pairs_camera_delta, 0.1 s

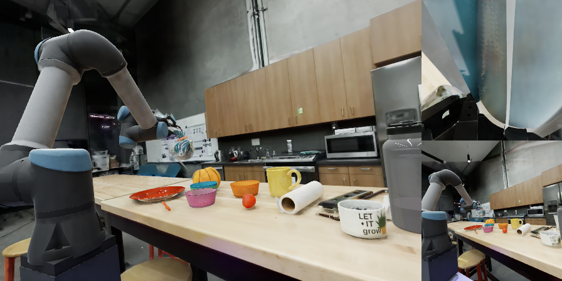R -186 -56 1187, 77 24 59, 44 -87 -21, 22. Camera 207, -11 -99 3

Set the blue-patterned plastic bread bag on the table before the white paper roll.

position x=+38 y=-14 z=-62 rotation rx=+1.3 ry=+10.5 rz=+0.2
